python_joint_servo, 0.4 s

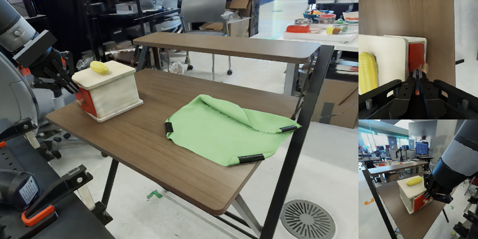R joints -171 -63 133 -185 -94 99, 492 201 101, 43 0 -90, -90 0 -43, 1. Camera 303 -462 340, 55 66 -52, 72 -68 -11
arm.servo_j([-2.977, -1.104, 2.329, -3.230, -1.640, 1.721])
arm.gripper.move(0.001)

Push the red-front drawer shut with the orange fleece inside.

arm.servo_j([-2.979, -1.098, 2.319, -3.221, -1.638, 1.720])
arm.gripper.move(0.000)
